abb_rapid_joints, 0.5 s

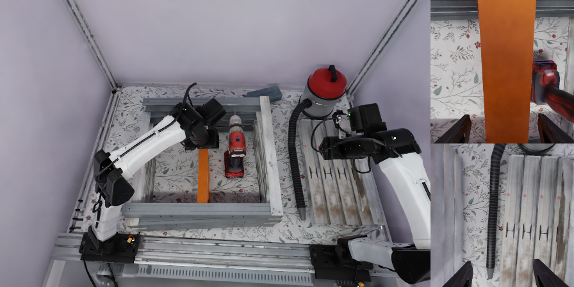R joints 13 77 83 -71 0 7, 290 -330 252, 41 9 -91, 11 -99 -4, 68. L joints -46 121 120 -76 -6 -49, 329 83 179, 25 -9 -97, 4 -99 10, 70. Camera -99 15 955, 49 3 -87, 5 -100 -1
T_ROB_R: MoveAbsJ [13.0,77.3,83.2,-71.5,0.2,7.2], vmax, fine, tool0;
T_ROB_R: g_MoveTo 67.7;
T_ROB_L: MoveAbsJ [-46.0,121.2,120.5,-76.1,-6.0,-48.9], vmax, fine, tool0;
T_ROB_L: g_MoveTo 70.4;

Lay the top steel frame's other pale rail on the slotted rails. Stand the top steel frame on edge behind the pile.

T_ROB_R: MoveAbsJ [31.7,78.6,84.2,-68.3,8.9,28.1], vmax, fine, tool0;
T_ROB_R: g_MoveTo 68.2;
T_ROB_L: g_MoveTo 68.2;
